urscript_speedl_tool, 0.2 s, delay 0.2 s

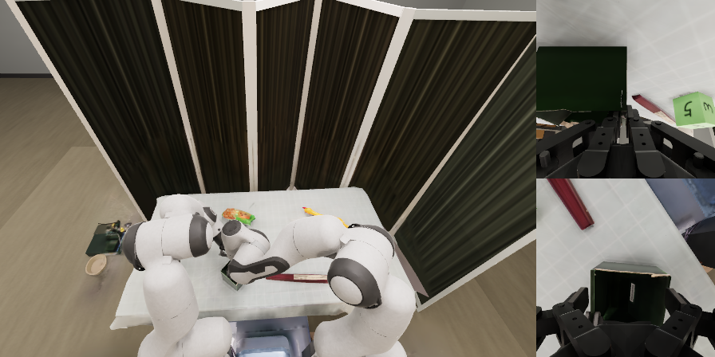R -94 1021 421, 5 100 -3, -56 0 -83, 85. L -117 1061 497, 64 61 -46, 59 0 81, 6. Camera 1150, 2 72 70, 100 -3 0

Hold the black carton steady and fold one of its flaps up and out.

speedl(in_tool([-0.009, 0.015, -0.003, -0.04, -0.01, 0.01]), a=5) # right
rq_move(0) # right
speedl(in_tool([0.000, 0.000, 0.000, 0.00, 0.00, 0.00]), a=5) # left
rq_move(255) # left
